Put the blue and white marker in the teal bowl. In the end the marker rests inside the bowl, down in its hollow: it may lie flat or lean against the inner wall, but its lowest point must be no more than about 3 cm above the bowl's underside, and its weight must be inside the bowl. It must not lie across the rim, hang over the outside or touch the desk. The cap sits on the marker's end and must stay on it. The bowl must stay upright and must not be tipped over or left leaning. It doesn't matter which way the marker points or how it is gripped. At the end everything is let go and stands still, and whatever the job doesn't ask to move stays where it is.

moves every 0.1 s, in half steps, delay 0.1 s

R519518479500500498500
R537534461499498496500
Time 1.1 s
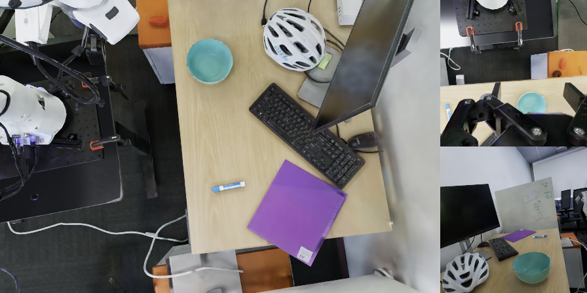C581 R433653334475596511495487599088e332576306

R564558433497498494500
R581576411497496492500
R590586402497494492500
R593590397495494493500
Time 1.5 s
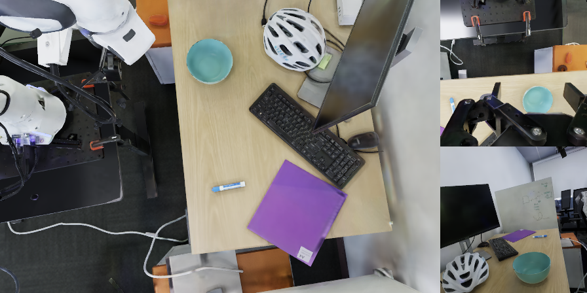C581 R441660326478597511494488599088e338575307

R594592399495494493500
R594592401495494493500
R594592401495492493493
R596590401495492493493
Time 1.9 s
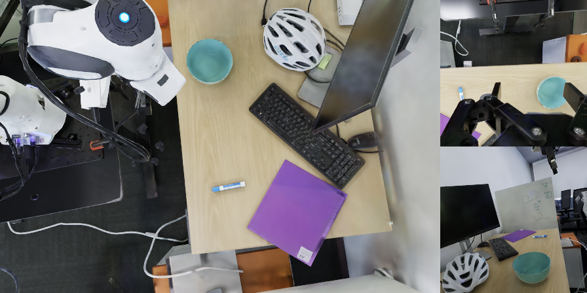C581 R454675312482598509492489599087e350573308

R598588400495492493491
R600590398493492493500
R600592400493492493493
R600596400493494493500
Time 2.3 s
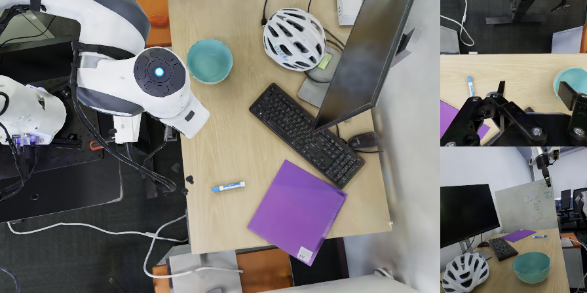C581 R466689298487599507490491599077e366573308

R598600404495494493493
R599604406497494492500
R597608411497494492494
R597610413497494492500
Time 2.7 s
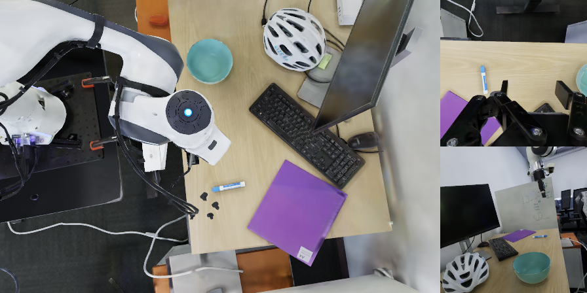C581 R478704285490599504487495599069e384577308

R596614415497494490493
R594618417497494490500
R591624422499494490495
R587628426499494490500
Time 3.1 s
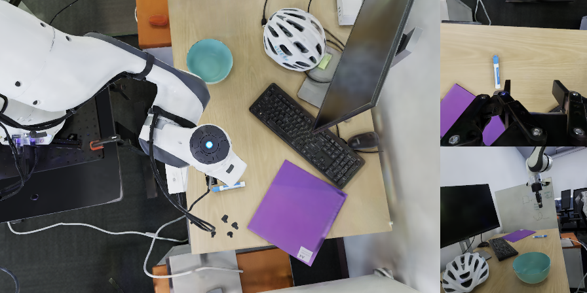C581 R488721273494600502485497599062e401586306

R582634433499494490500
R579640439499494490500
R568638451499496492500
R559634460499496494500
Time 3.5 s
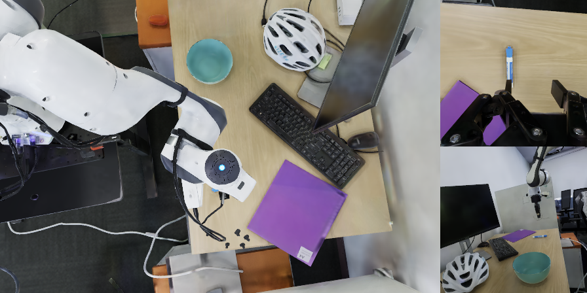C581 R497740264498600500483499599060e416599302

R549614471
R540594481
R535556487
R529526492503500494500
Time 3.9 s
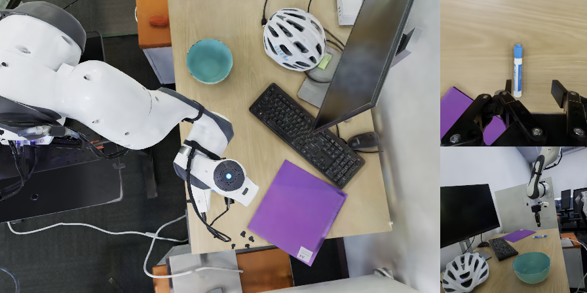C581 R500758260498600499482500598060e425611298

R525504493503500494500
R523494493503498494500
R519492493
R516494496
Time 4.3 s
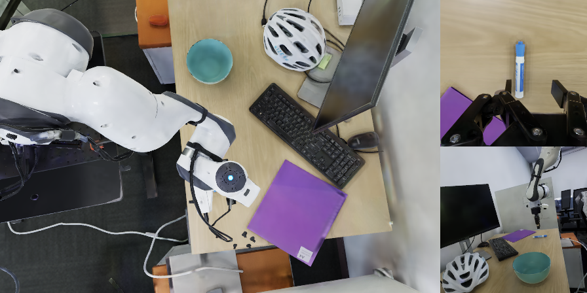C581 R502760260499600500482500598060e426614297

R512498496
R506500499
hold
hold
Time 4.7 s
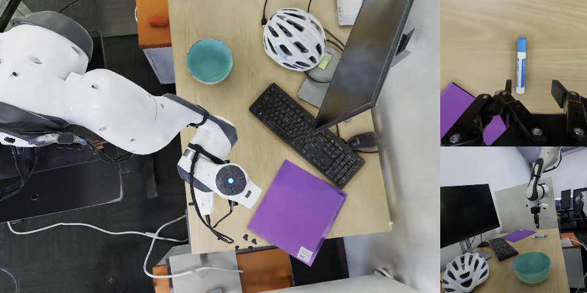C581 R503760259500600501481499598060e426614296

hold
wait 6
R499528492
R496556484
R496556484
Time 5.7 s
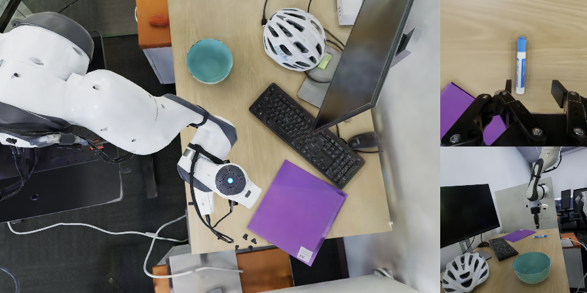C581 R503761259500600501481499598060e427616296

R498566486500500500492
R503564492500500500492
R507560495500500500495
R510552497
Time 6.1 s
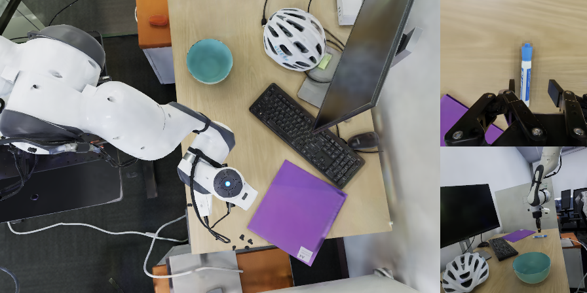C581 R502770257500600500481500598052e429622294

R510544497
R510536497
R508528497
R508524497
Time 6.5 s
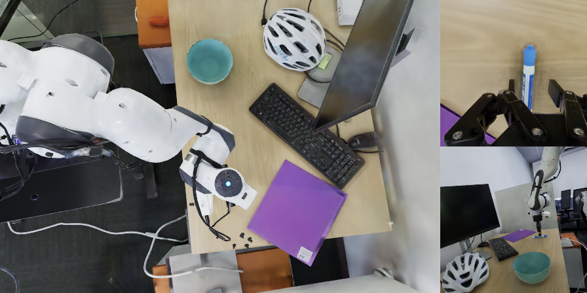C581 R502777257500600500481500598052e431627293

R508516497
R506516497
R506516499
R506518499
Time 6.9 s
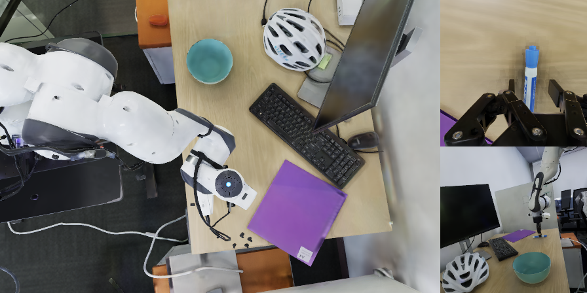C581 R502780257500600500481500598052e432630293

R504514499
R504510499
R504504499
R506502499
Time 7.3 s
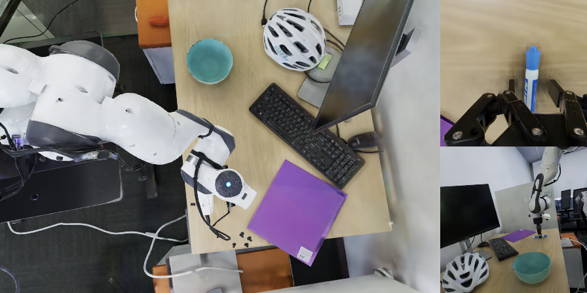C581 R502782257500600500481500598052e433631293

R506500499
hold
hold
hold
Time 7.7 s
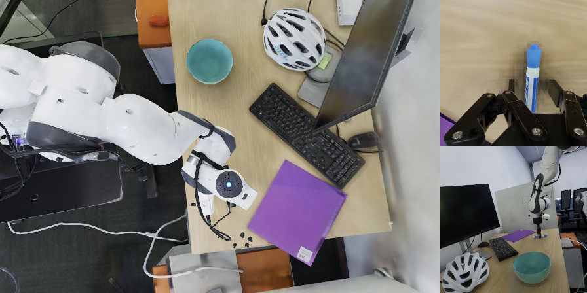C581 R503782257500600500482500598052e433632292

hold
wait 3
R498498500500500500460
R498498500500500500460
R498498500500500500460
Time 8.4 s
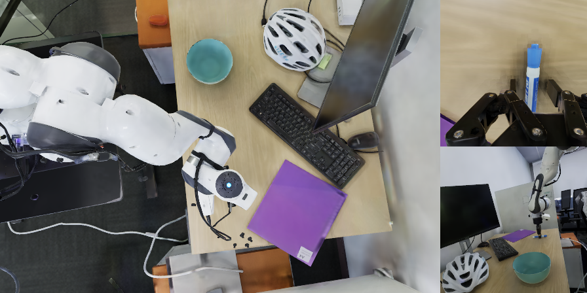C581 R503782257500600500481500598044e433632292

R498498500500500500461
R498496500500500500470
R496490501500500500480
R495460509500500500484
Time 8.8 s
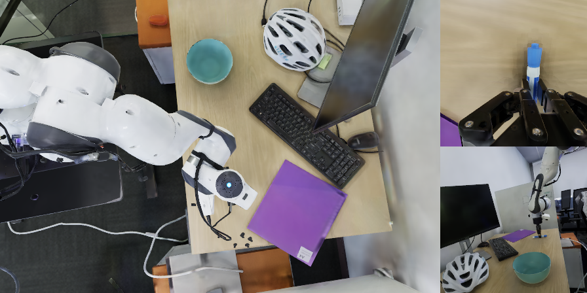C581 R503782257500600500481500598016e432631292

R494428515500500500484
R488396548500500502484
R474374582
R459378620
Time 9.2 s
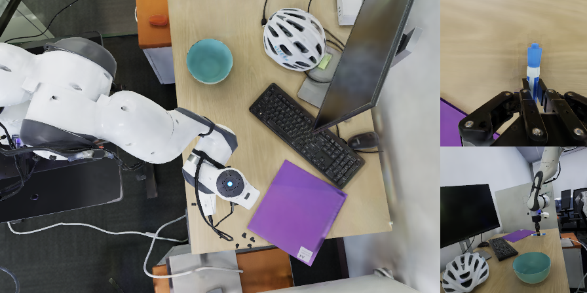C581 R506776258503600500481500598016e431627294

R448388644501504506490
R438410655499504508490
R434426656499506506490
R435442652497506506490
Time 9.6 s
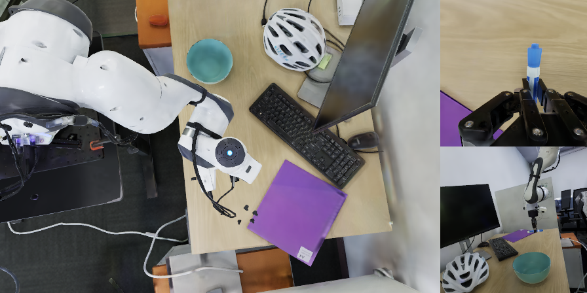C581 R505762279502600502478498598016e427614304

R438452645497508504490
R444460640494508503490
R446466640494508501490
R450472640494506499490
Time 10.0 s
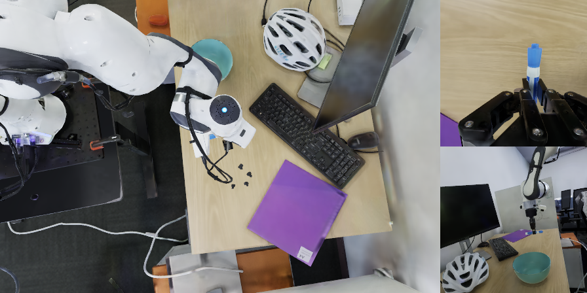C581 R499757304500600503479497598016e423606315

R452476639494506499490
R453482637494506499490
R455484637494506499490
R457488637494506499490
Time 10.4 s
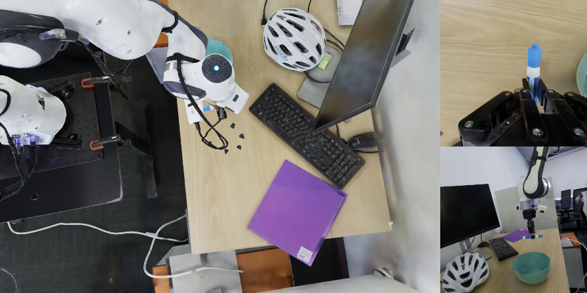C581 R495756328500600503478497598016e420604326

R459492636494506499490
R461496634494506499490
R465500632494506499490
R471506621494506499490
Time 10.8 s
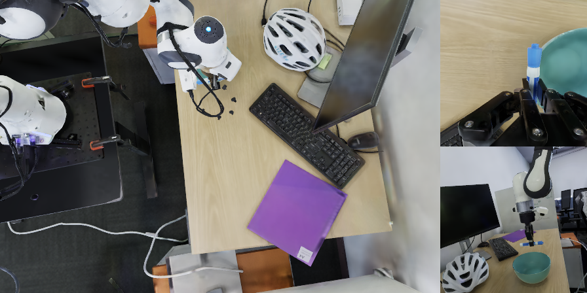C581 R489756352499600503479497598016e416604337

R478510610494506499490
R487514584494506499490
R492516566494506499490
R498512533494506499490
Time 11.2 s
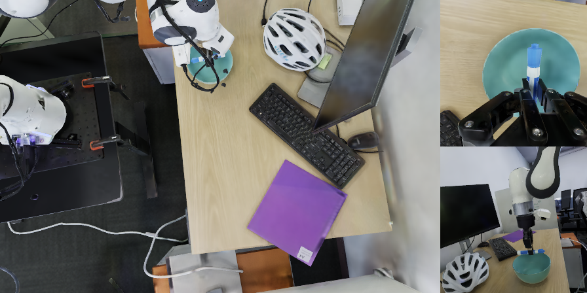C581 R485757371500600503479497598016e413605345

R501508510494506499490
R503504496494506501490
R503500490494504501490
R503498490494504501490
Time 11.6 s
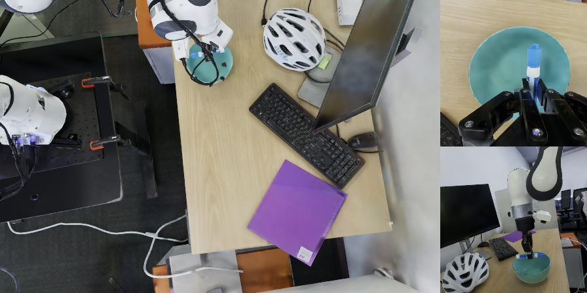C581 R485759374500600503479498598016e413607348

R501498492494504501490
R499500494496504501490
R496500497
R496500499
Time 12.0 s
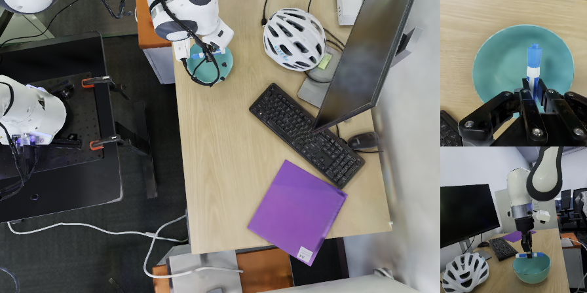C581 R486759373501600501481499598016e413607348

R496500501
hold
hold
hold
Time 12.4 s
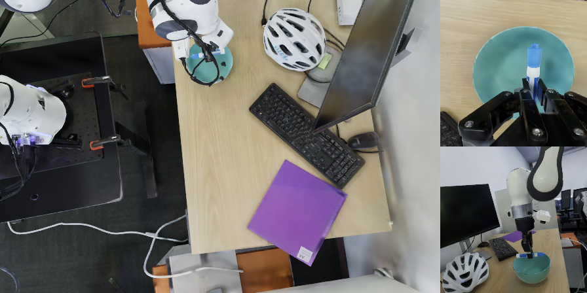C581 R485759373500600500481500598016e413607348

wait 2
R501526494
R505550489
R505550491
R511558492
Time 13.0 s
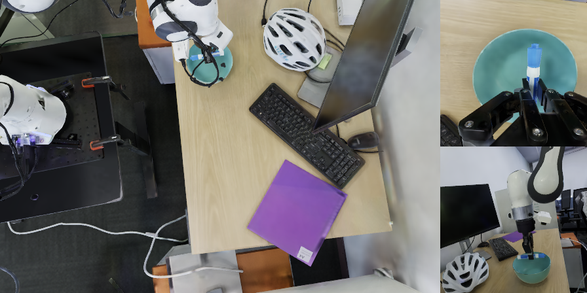C581 R484761372499600499481501598016e414608349

R514558498
R516554502503500496490
R515546504505500495490
R513540508505500495490
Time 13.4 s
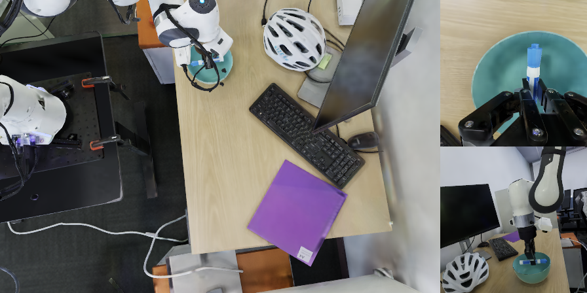C581 R484769371498600497482502598016e417614350

R513532508507500495490
R513528508507500495490
R511524509507500495490
R511524507505500495490
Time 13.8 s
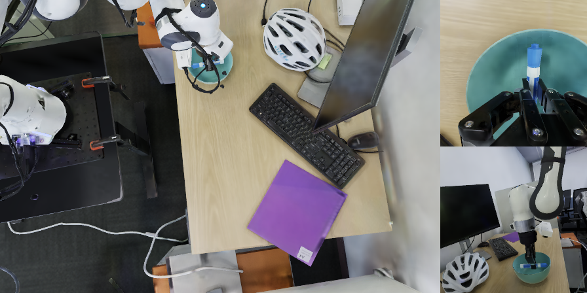C581 R485773371498600497482502598016e419617351

R509524509505500495490
R509522509505500495490
R509518509507500495490
R509512509507500495490
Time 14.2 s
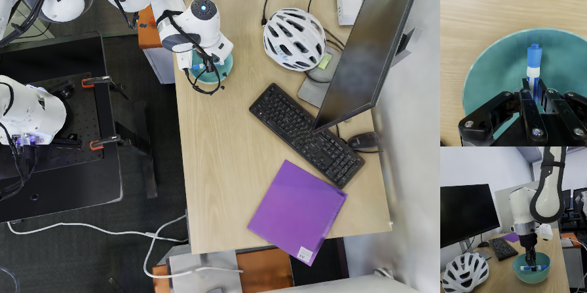C581 R485776370498600497481502598016e420619351

R509508507507500495490
R509504507507500495490
R509504507505500495490
R509504507505500495490
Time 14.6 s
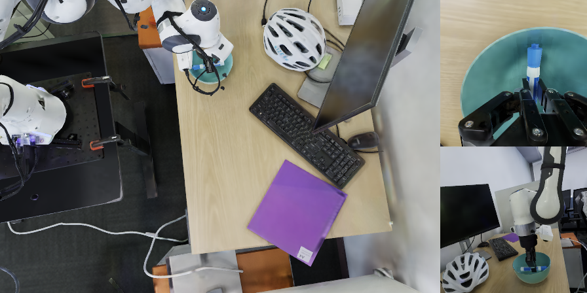C581 R485777371498600498482502598016e420620351

R507504505506500497490
R503502504
hold
hold
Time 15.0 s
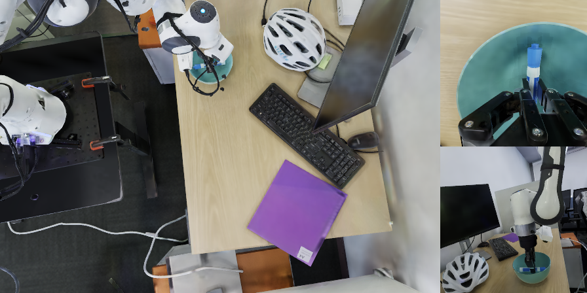C581 R486777371500600500482500598016e421621350

hold
hold
R498498500500498500524
R500498500500500500524
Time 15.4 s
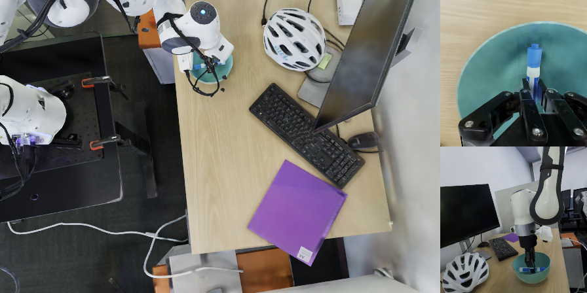C581 R486777372500600501482499598016e421621350

R500494500500500500525
R500492498500500500517
R500464498500500500510
R500436498
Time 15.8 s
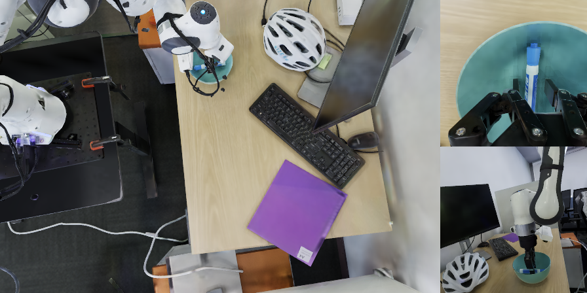C581 R486777372500600501482499598042e421620350

R498392498498500500519
R489356493498500502518
R478342489497500504535
R470340486495500507525
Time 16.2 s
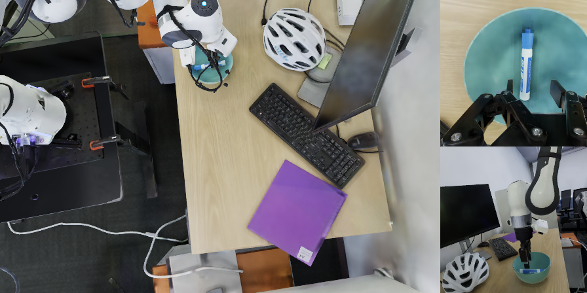C581 R490766373503600502482498598061e418613348

R463370483495500507523
R461402481493500507514
R463442479493500505505
R467470478493502505500
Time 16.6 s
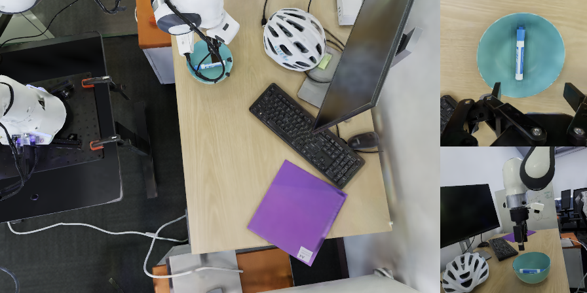C581 R490747374502600504481497598088e410601345

R471488480493502505500
R473492481493502505500
R478492485493502505500
R480490486493502505500
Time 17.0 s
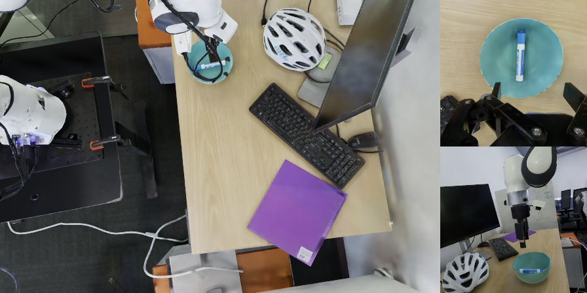C581 R488746373502600503480497598088e409599344

R482488488494504503500
R487488494
R492492497
R496496499
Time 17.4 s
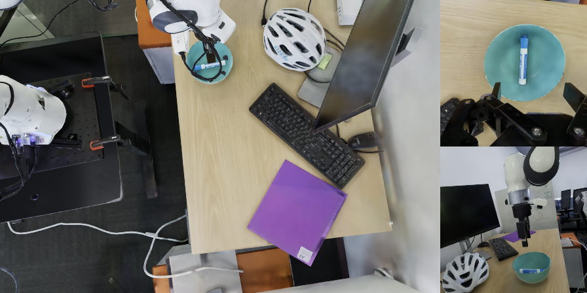C581 R487745372501600500481500598088e407598344

hold
hold
R502504500
R502504502
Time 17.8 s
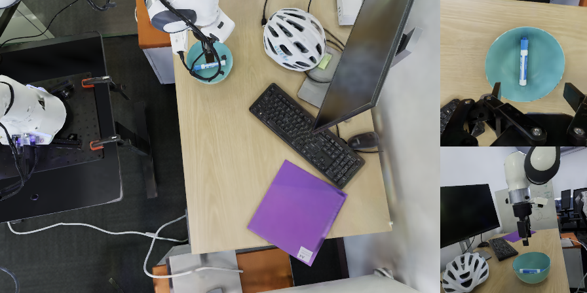C581 R486744371500600500482500598088e407597344

R502504502
R502504502
R502504502
R502504502
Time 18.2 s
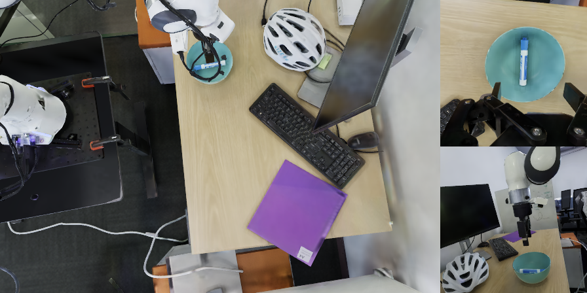C581 R486744371500600500482500598088e407597344

R502504502
R502504502
R502504502
R502504502
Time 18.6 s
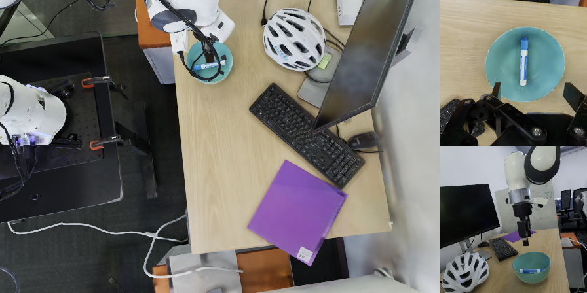C581 R486744371500600500482500598088e407597344

R504502501
R504502501
R504502501
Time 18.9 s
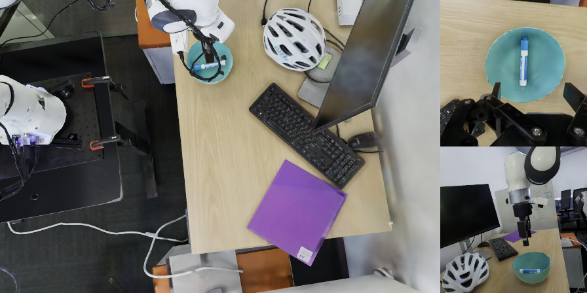C581 R486745371500600500482500598088e407598344

R504502501
R504500501
R504500501
R504500501
done
